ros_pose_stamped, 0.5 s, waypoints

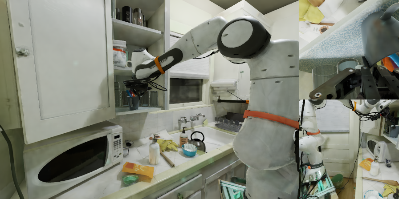R 618 -302 453, 29 -52 -81, 95 26 17, 8. Camera 207 454 516, 39 -91 -9, -92 -39 -1
pose: {position: {x: 0.6176, y: -0.3018, z: 0.4526}, orientation: {x: 0.595, y: 0.741, z: -0.117, w: 0.288}}
gripper: {position: 0.0076}

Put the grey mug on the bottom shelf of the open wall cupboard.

pose: {position: {x: 0.6268, y: -0.3040, z: 0.4465}, orientation: {x: 0.594, y: 0.743, z: -0.107, w: 0.288}}
gripper: {position: 0.0004}
